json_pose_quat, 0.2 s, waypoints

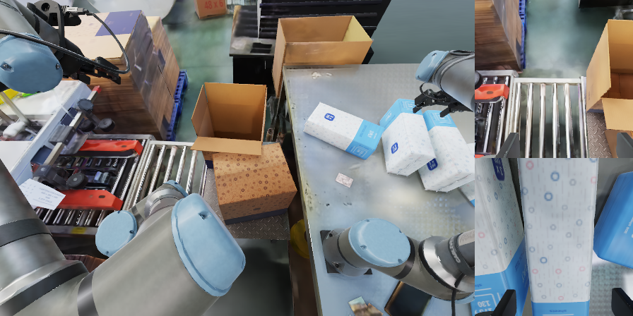R 465 -690 538, 18 -4 -98, 24 97 0, 87. L 373 405 760, 50 0 -86, -1 -100 -1, 87. Camera -106 -8 1102, 54 5 -84, 3 -100 -4
{"right": {"position": [0.465, -0.690, 0.538], "rotation": [0.090, 0.121, 0.989, -0.009], "gripper": 0.087}, "left": {"position": [0.373, 0.405, 0.760], "rotation": [0.002, -0.965, 0.004, -0.261], "gripper": 0.087}}

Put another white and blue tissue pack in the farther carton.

{"right": {"position": [0.464, -0.690, 0.486], "rotation": [0.089, 0.120, 0.989, -0.010], "gripper": 0.088}}
